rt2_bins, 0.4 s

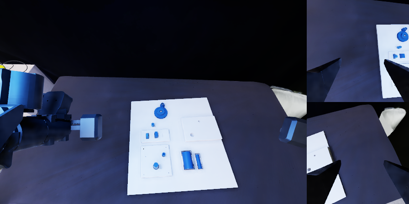R 307 -379 199, 50 -18 -85, -34 -94 0, 85. L 337 243 187, 47 -5 -88, 1 -100 6, 85. Camera 186 22 548, 55 2 -84, 1 -100 -1

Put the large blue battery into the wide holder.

0 128 128 128 128 128 128 0 114 159 135 138 116 127 0
